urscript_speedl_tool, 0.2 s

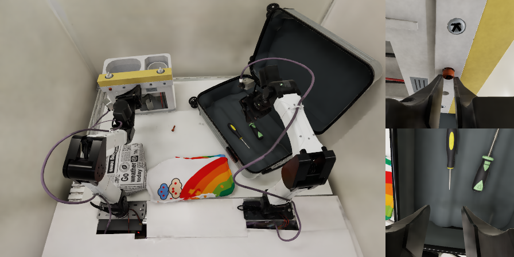R 226 721 500, -27 89 36, 81 1 59, 42. L -268 715 662, -9 3 100, -15 -99 2, 12. Camera 949, -2 85 53, 100 2 0

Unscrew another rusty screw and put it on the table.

speedl(in_tool([0.000, 0.000, 0.000, 0.00, 0.00, 0.00]), a=5) # right
rq_move(132) # right
speedl(in_tool([0.005, -0.001, 0.005, -0.03, 0.02, -0.82]), a=5) # left
rq_move(161) # left
